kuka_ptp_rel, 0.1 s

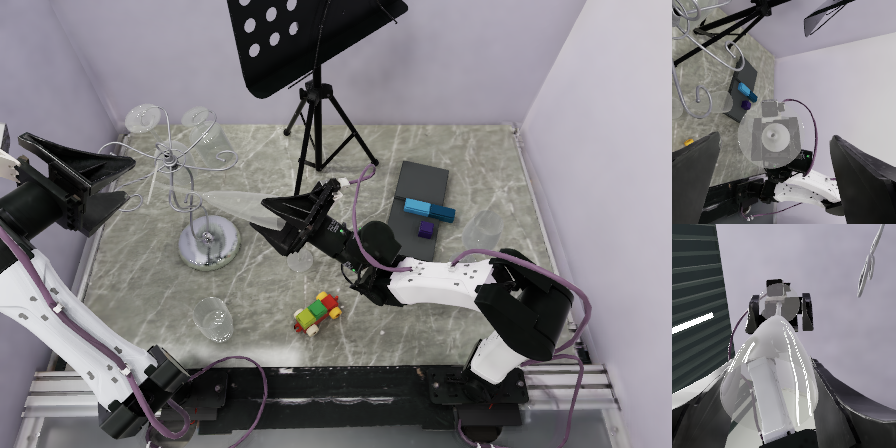R joints 56 92 45 68 -5 108, 210 101 366, 43 81 39, -4 45 -89, 53. L joints 49 64 102 -84 73 -23, 196 293 468, 86 -45 -22, 0 -44 90, 89. Camera -180 5 966, 52 -3 -85, -2 -100 2

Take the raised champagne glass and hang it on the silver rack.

R: PTP_REL {A1 0.01, A2 -0.10, A3 -0.07, A4 -0.02, A5 0.01, A6 0.00}
R: GRIP(33.6)
L: PTP_REL {A1 0.00, A2 -0.41, A3 0.00, A4 0.01, A5 -0.14, A6 -0.02}
L: GRIP(90.2)
